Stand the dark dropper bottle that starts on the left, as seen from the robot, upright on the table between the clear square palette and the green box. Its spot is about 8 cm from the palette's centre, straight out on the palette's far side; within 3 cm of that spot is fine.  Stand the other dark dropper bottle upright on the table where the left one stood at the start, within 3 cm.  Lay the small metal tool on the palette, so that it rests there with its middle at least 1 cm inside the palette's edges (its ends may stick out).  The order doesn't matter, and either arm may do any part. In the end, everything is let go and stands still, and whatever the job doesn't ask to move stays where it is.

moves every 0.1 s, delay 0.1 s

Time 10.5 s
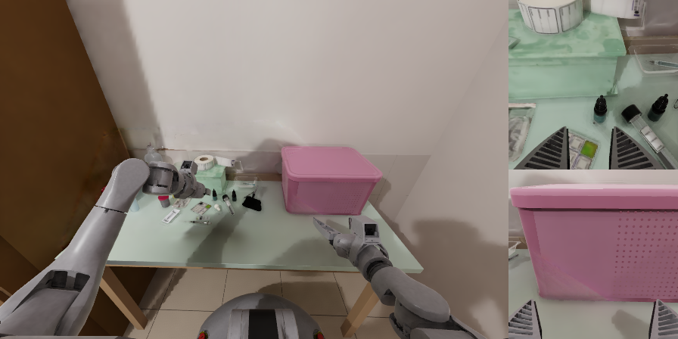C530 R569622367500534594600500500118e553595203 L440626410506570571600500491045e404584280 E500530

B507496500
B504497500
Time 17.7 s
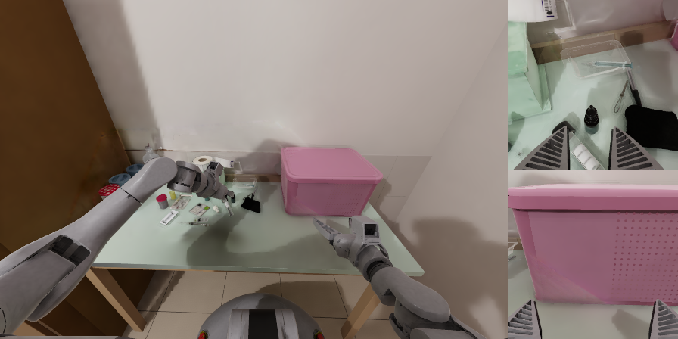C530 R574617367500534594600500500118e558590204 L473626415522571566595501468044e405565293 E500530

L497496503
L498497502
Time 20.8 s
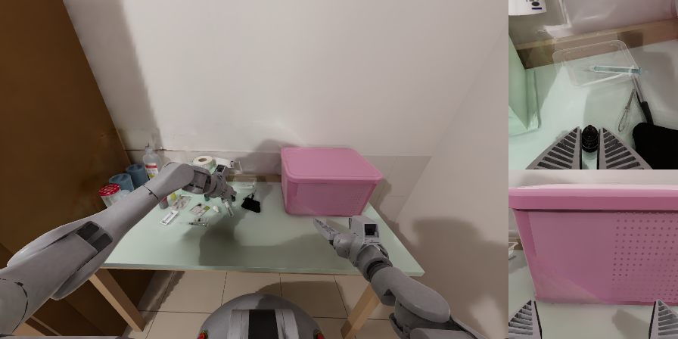C530 R574617367500534594600500500118e558590204 L476634426523571567595500468017e411563301 E500530

L500482500
L500487500
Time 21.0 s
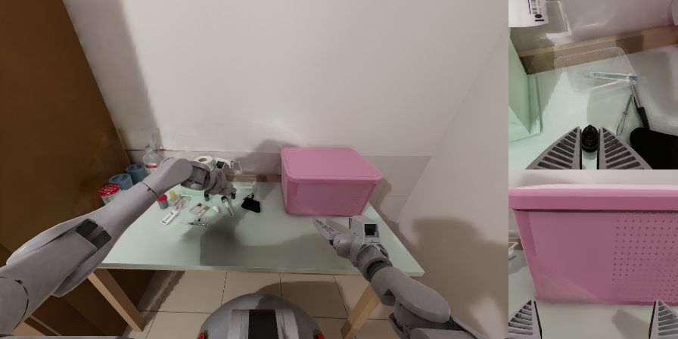C530 R574617367500534594600500500118e558590204 L477630426523571567595500468017e411562301 E500530

L500493500
L501497499
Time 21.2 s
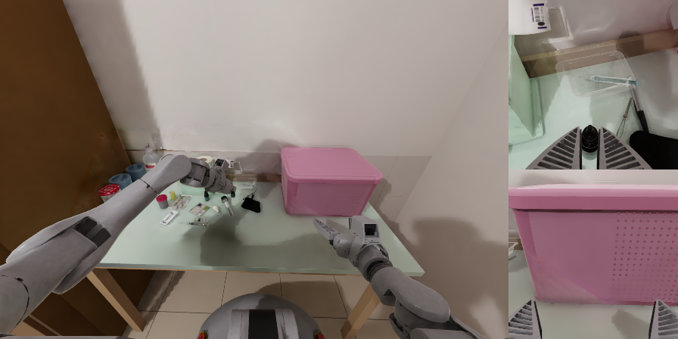C530 R574617367500534594600500500118e558590204 L476628426523571567595500468017e411561301 E500530

hold
hold
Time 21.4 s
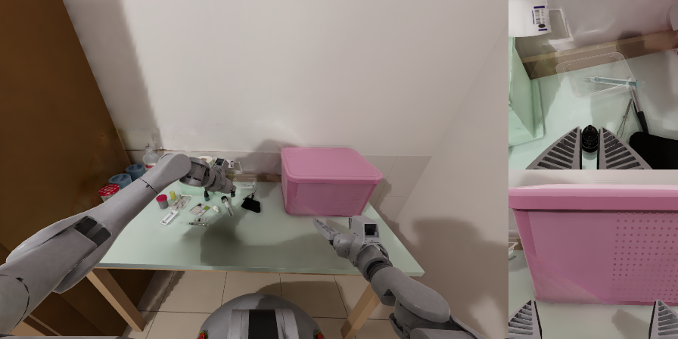C530 R574617367500534594600500500118e558590204 L476627426523571567595501468017e411561302 E500530

hold
hold
hold
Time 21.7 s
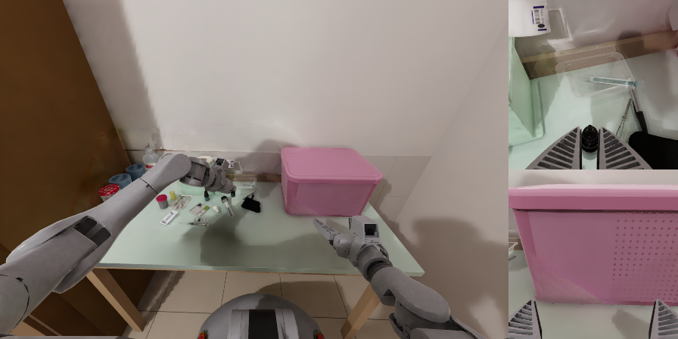C530 R574617367500534594600500500118e558590204 L476627426523571567595500468017e411561302 E500530

hold
L492500501
L484500502500498500500
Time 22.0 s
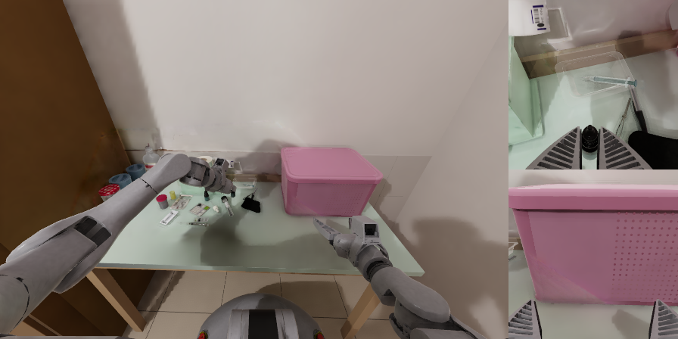C530 R574617367500534594600500500118e558590204 L476627426523571567595500467017e411561301 E500530

L467499503500495500500
L456501503500494500500
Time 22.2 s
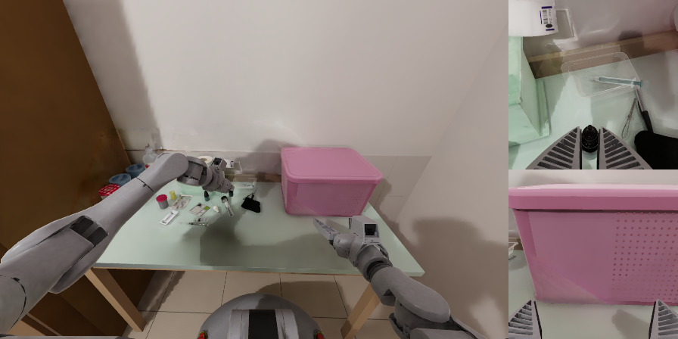C530 R574617367500534594600500500118e558590204 L472627427522571567595500469017e409560300 E500530

L452503503500494501500
L454505502500494500500
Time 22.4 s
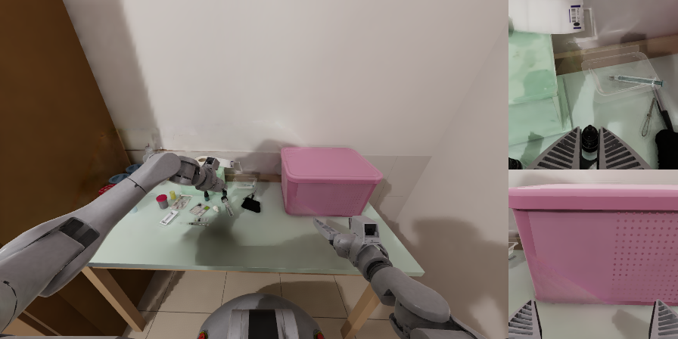C530 R574617367500534594600500500118e558590203 L464626427519571568596500473017e406559298 E500530

L469512501499496500500
L482520500
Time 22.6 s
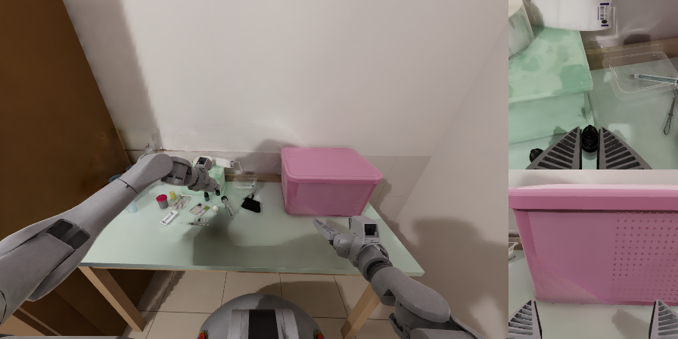C530 R574617367500534594600500500118e558590204 L456627428516571569597500476017e404559296 E500530

L493521500
L496518500
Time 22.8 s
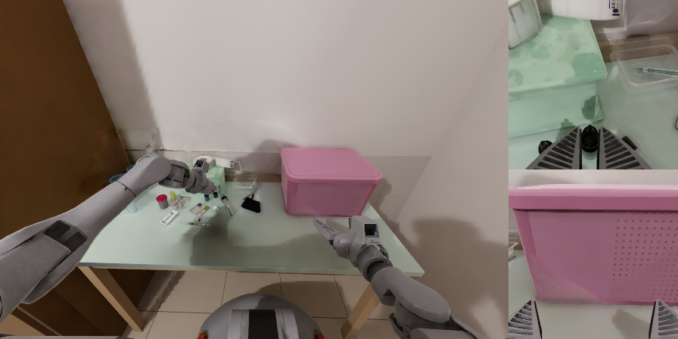C530 R574617367500534594600500500118e558590203 L453631428516571568597500477017e404559296 E500530

L498515500
L499512500
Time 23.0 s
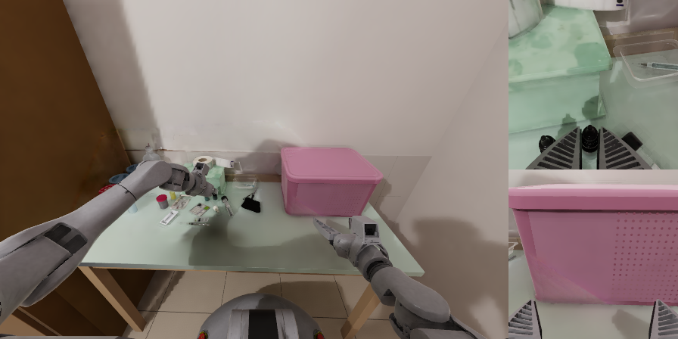C530 R574617367500534594600500500118e558590204 L453634428516571568597500477017e404559296 E500530

L499507500
L500503499
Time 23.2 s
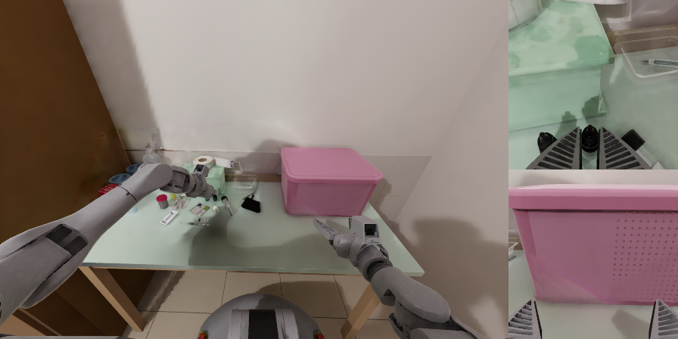C530 R574617367500534594600500500118e558590203 L453635428516571568597500477017e404560296 E500530

L500502500501499500524
L500502500501499500524
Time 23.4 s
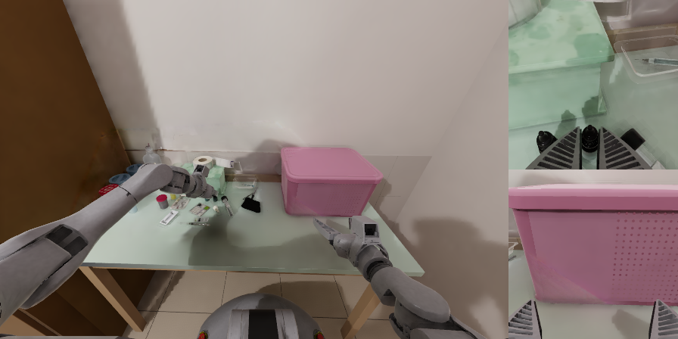C530 R574617367500534594600500500118e558590204 L453636428516571568597500477021e404560295 E500530

L500501500500500500516
hold
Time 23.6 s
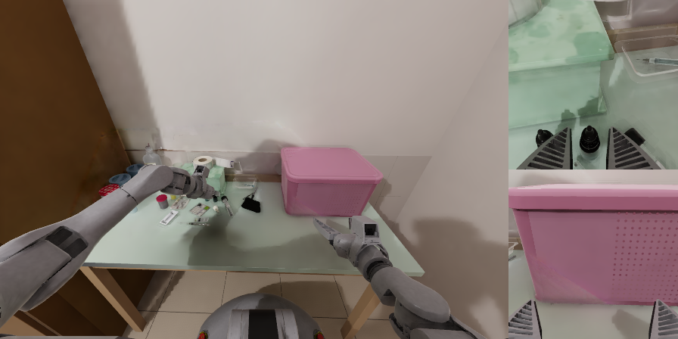C530 R574617367500534594600500500118e558590204 L453636428515571569598500478039e404560295 E500530

hold
L499502499
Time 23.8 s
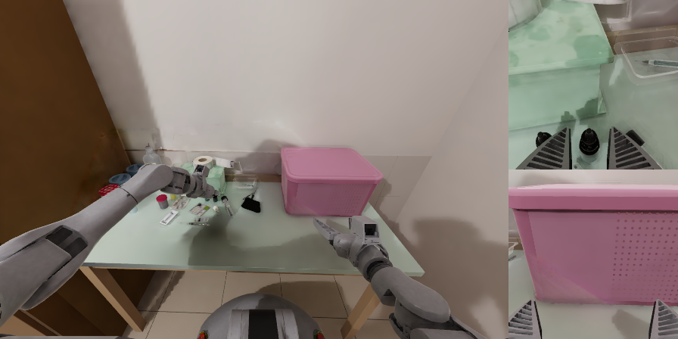C530 R574617367500534594600500500118e558590204 L453636428516571569597500478040e404560295 E500530

L499502499
L499502499
hold
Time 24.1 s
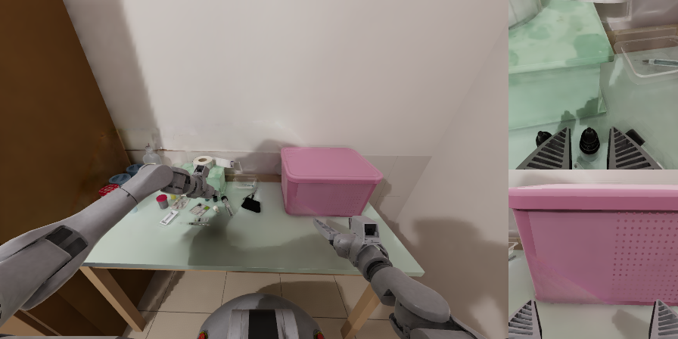C530 R574617367500534594600500500118e558590204 L453636428516571569597500478040e404560295 E500530

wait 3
L499494494
L497488489
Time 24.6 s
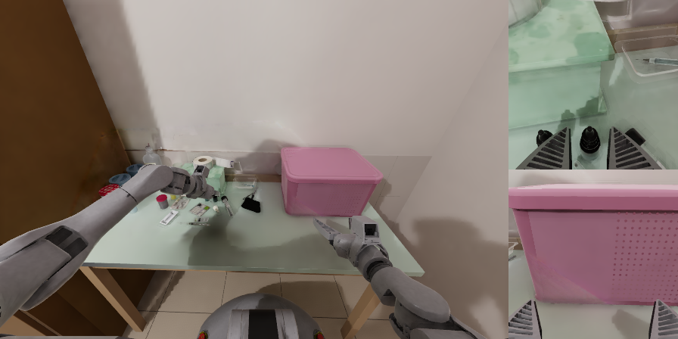C530 R574617367500534594600500500118e558590203 L453636427515571569597500478040e404560295 E500530

L496477478
L495469468
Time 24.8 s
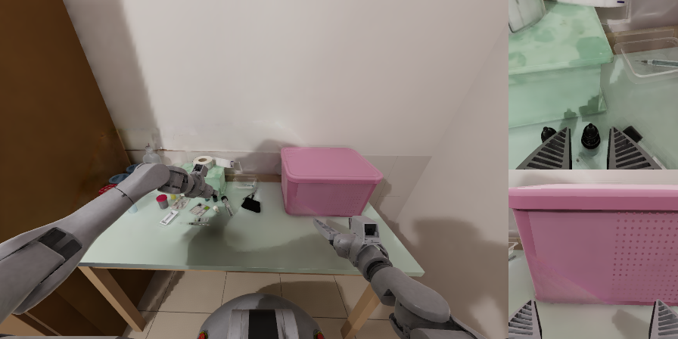C530 R574617367500534594600500500118e558590204 L452632425515571569598500478040e402560293 E500530

L513476476497508502500
L532487489495516503500
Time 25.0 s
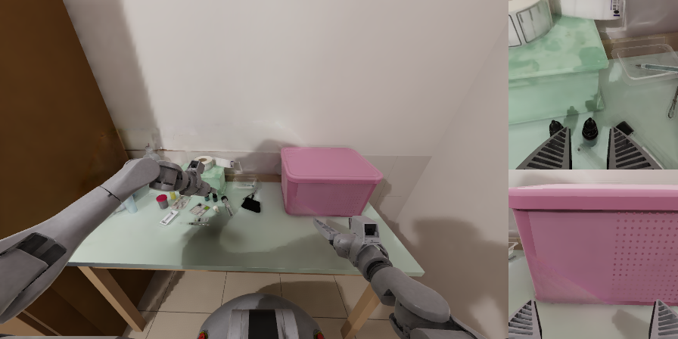C530 R574617367500534594600500500118e558590204 L452626419517571568597500476040e399559290 E500530

L546487508495520503493
L549488520495520503493
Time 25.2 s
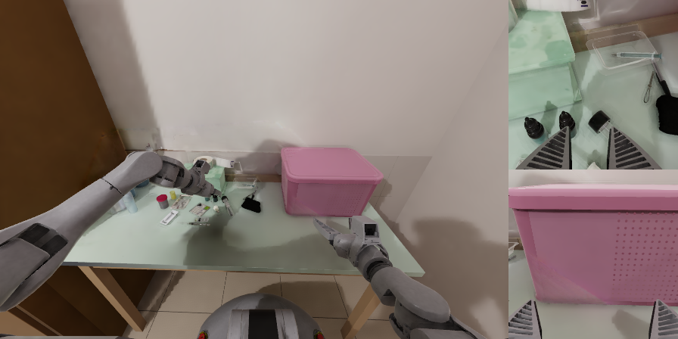C530 R574617367500534594600500500118e558590204 L460627417523575562593501464038e400555294 E500530

L554487525495521502492
L555484527496521502500
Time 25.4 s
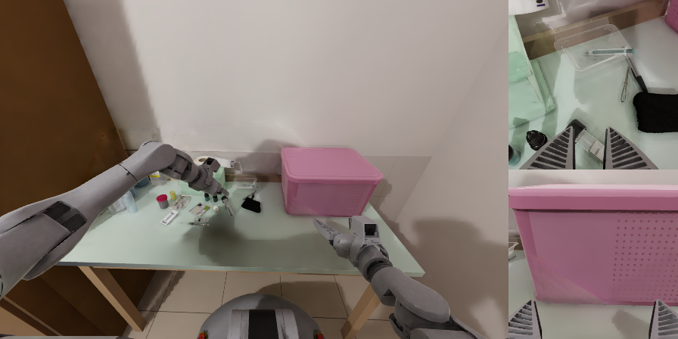C530 R574617367500534594600500500118e558590204 L470628419530579553587501450031e405549303 E500530

L549491530498516501500
L544500531499511500500
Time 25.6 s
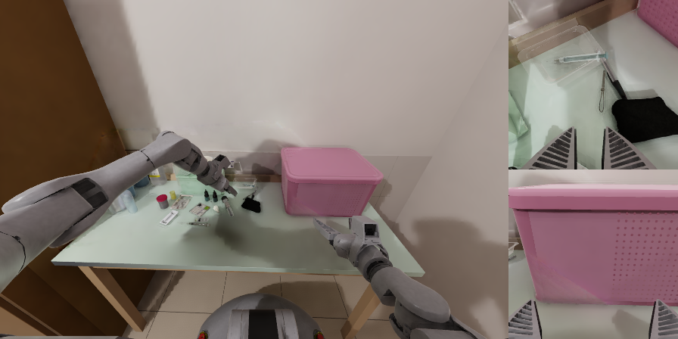C530 R574617367500534594600500500118e558590204 L480629422535582545579500439028e413542313 E500530

L530506523500506500500
L520504516
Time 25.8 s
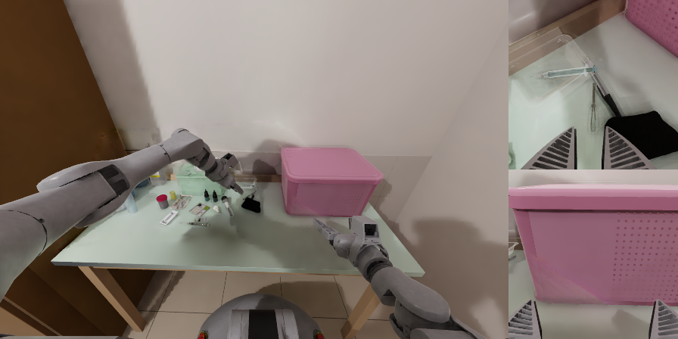C530 R574617367500534594600500500118e558590204 L486631427537583542575500434028e421538319 E500530

L510502508
L506499503
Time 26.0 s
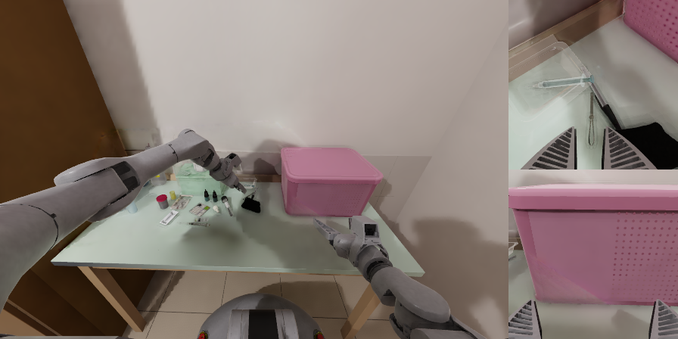C530 R574617367500534594600500500118e558590204 L489632430538583542574500433028e425537321 E500530

L503497502
L502498502
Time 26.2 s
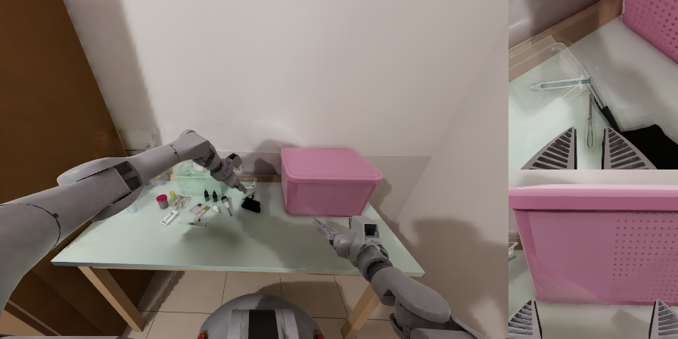C530 R574617367500534594600500500118e558590204 L489633430538583542574500433028e426537321 E500530

L502498501
L502498501
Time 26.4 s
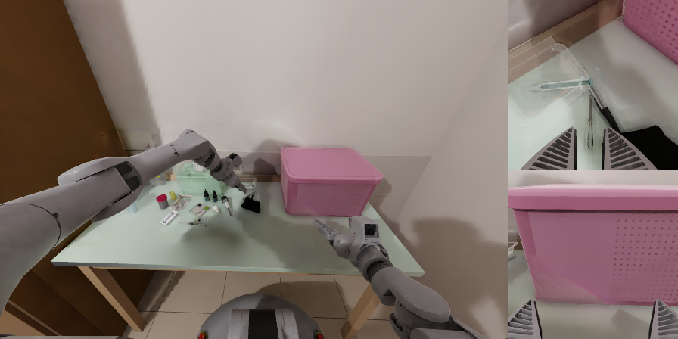C530 R574617367500534594600500500118e558590204 L490632430538583542574500433028e426537321 E500530

L501499501
hold
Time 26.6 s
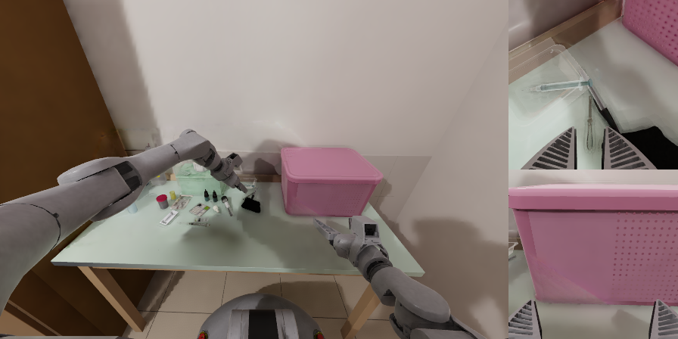C530 R574617367500534594600500500118e558590204 L490632430538582542574500433028e426537321 E500530

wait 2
L504505504500500500495
L507510508500500500495
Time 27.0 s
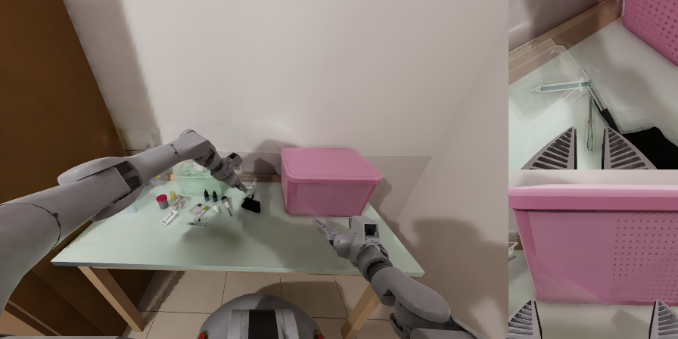C530 R574617367500534594600500500118e558590204 L490632431538582542574500433027e427537322 E500530

L513516512500500499491
L515520515500500499494
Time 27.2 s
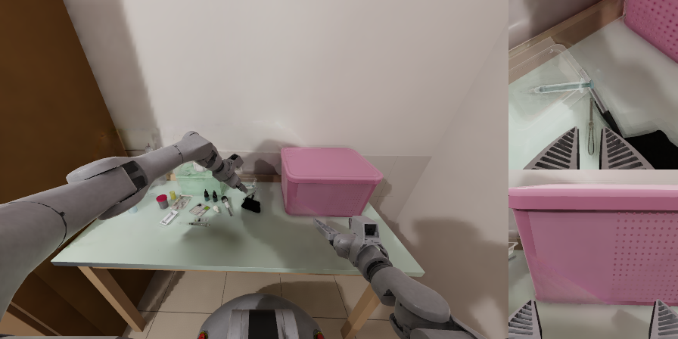C530 R574617367500534594600500500118e558590204 L491635433538582542574500433021e431537323 E500530

L514518513
L513512510
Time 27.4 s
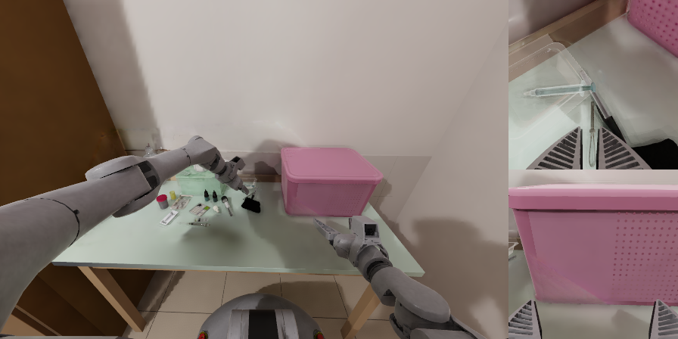C530 R574617367500534594600500500118e558590204 L493639435538582542574500433016e438537325 E500530

L508508505
L504506502
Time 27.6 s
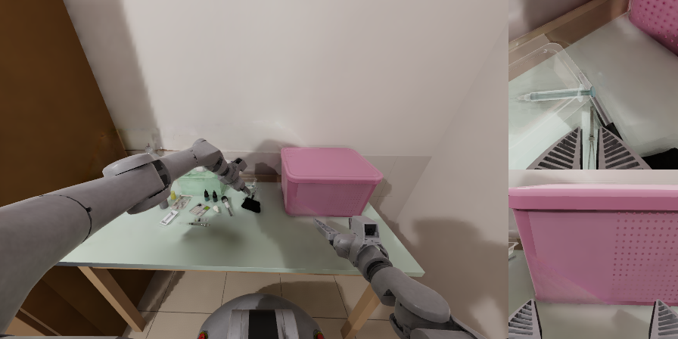C530 R574617367500534594600500500118e558590204 L495642437538582542574500433016e443536326 E500530

L501504500
Le498503499
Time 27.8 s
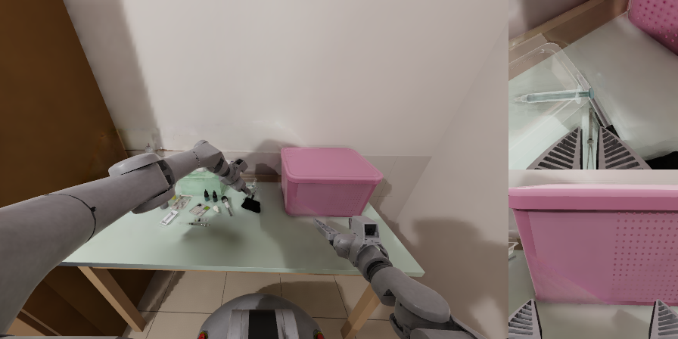C530 R574617367500534594600500500118e558590204 L496643437539582542574500433016e445536326 E500530

hold
L501503497
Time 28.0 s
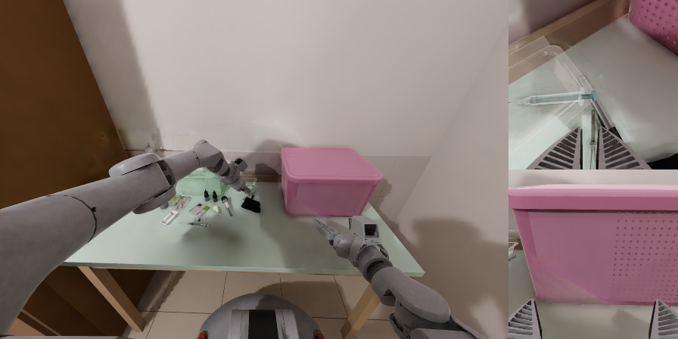C530 R574617367500534594600500500118e558590204 L496642438538582543574500433016e445536326 E500530

L501502498
L500502499
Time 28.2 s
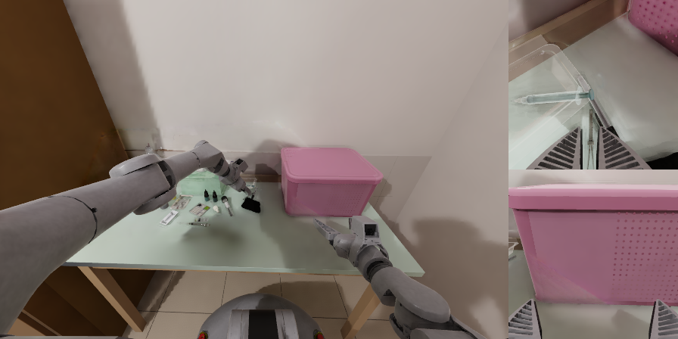C530 R574617367500534594600500500118e558590204 L496643437538582542574500433016e445537326 E500530

hold
hold
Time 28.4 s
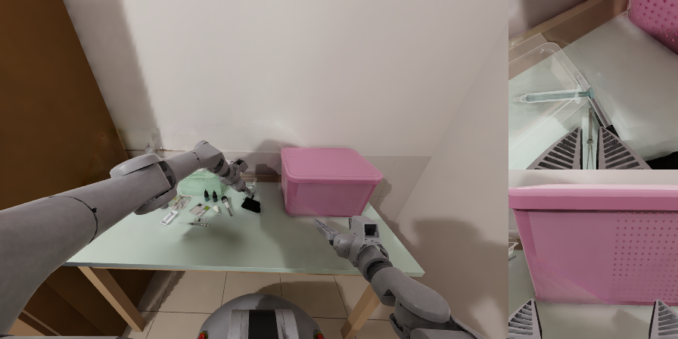C530 R574617367500534594600500500118e558590204 L496643437538582542574500433016e446537326 E500530

hold
L500501499e496503499
L499503499e495504499
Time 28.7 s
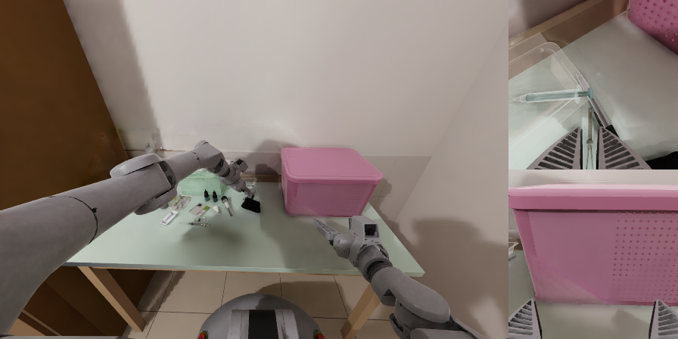C530 R574617367500534594600500500118e558590204 L496643437539582542574500433016e445537326 E500530

L499505498
L500504499
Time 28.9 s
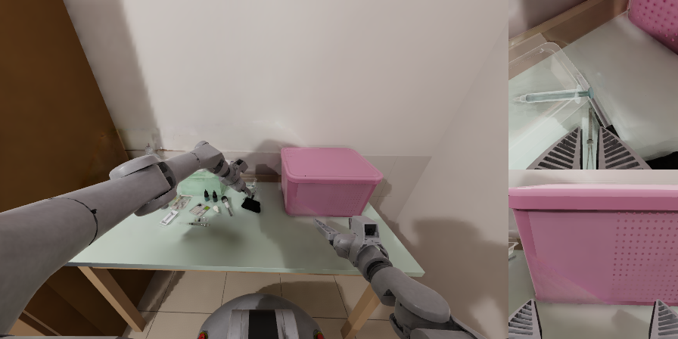C530 R574617367500534594600500500118e558590204 L496643437538582542574500433016e445538326 E500530

L501502500
L500501500
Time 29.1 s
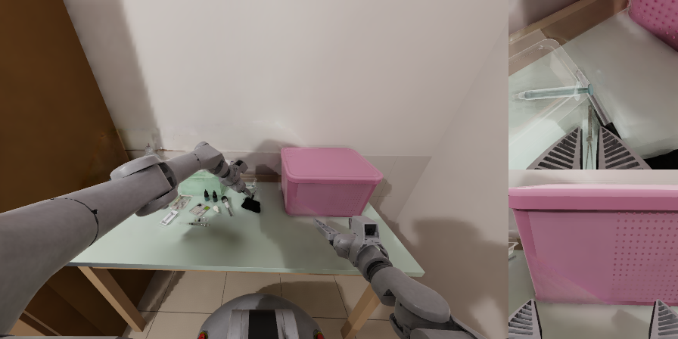C530 R574617367500534594600500500118e558590204 L496644437538582542574500433016e445538326 E500530

L500501500
hold
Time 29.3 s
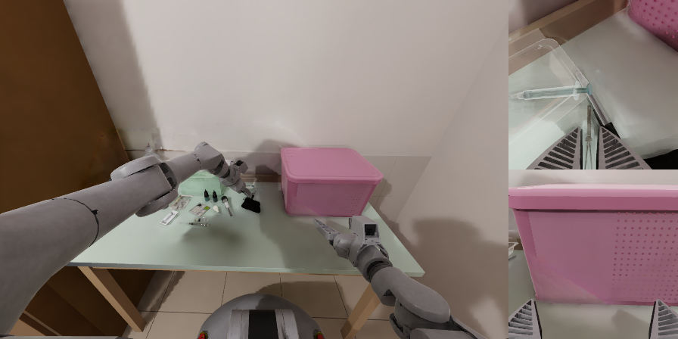C530 R574617367500534594600500500118e558590204 L496644437539582542574500433016e445538326 E500530

L500500501501500500485
L499500501501500500485
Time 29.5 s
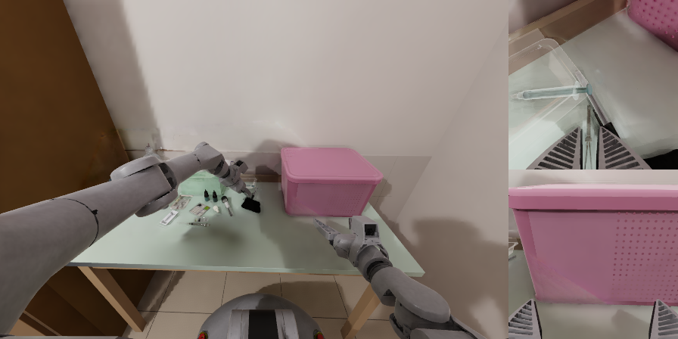C530 R574617367500534594600500500118e558590204 L496644437539582542574500433011e445538326 E500530

hold
Le503497501
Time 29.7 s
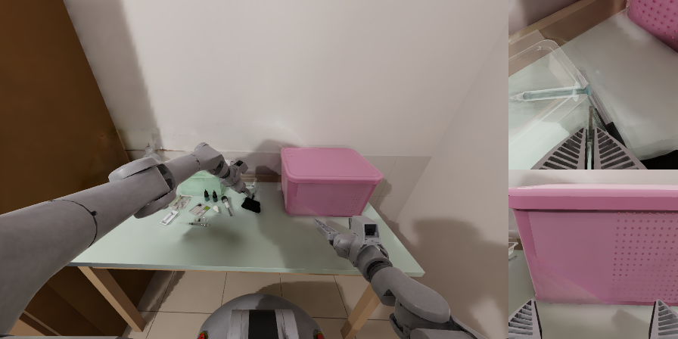C530 R574617367500534594600500500118e558590204 L496644437539582542574500432005e445539326 E500530

Le503497501
L497494500
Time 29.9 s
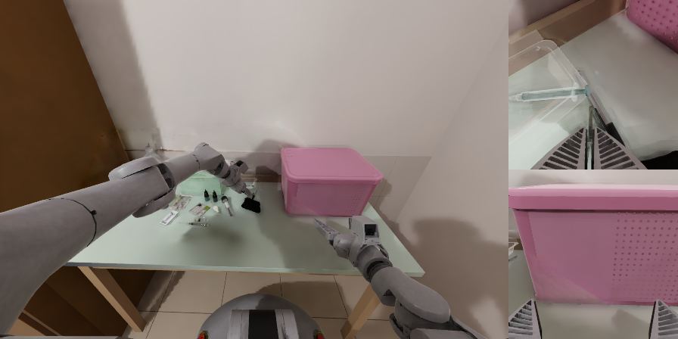C530 R574617367500534594600500500118e558590204 L496644437539582542574500432005e444538326 E500530

L497490499
L497483496
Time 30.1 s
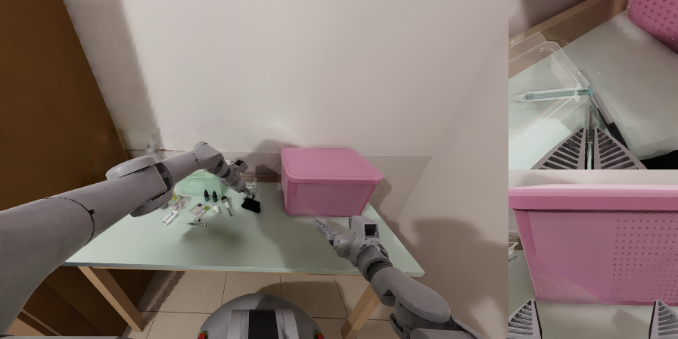C530 R574617367500534594600500500118e558590204 L496643437538582543574500433005e443538326 E500530

L497478495
L496481495
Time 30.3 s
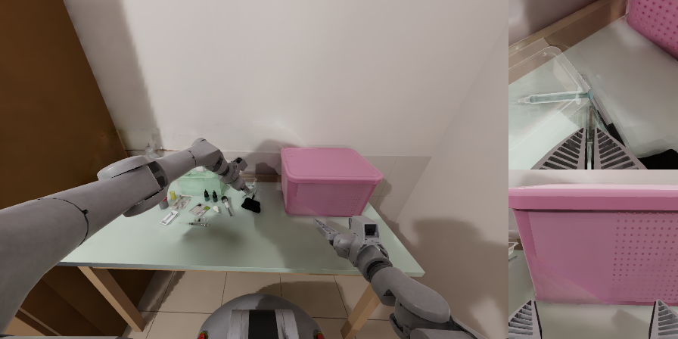C530 R574617367500534594600500500118e558590204 L495639436538582543574500433005e439537325 E500530

L497486496
L500493498
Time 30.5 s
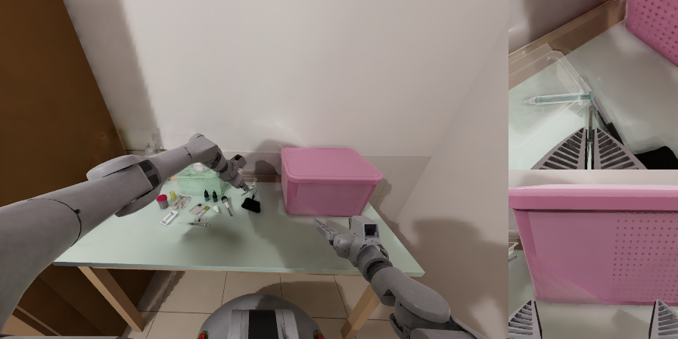C530 R574617367500534594600500500118e558590204 L494636435538582543574500433005e436537325 E500530

L501497499
L502499499
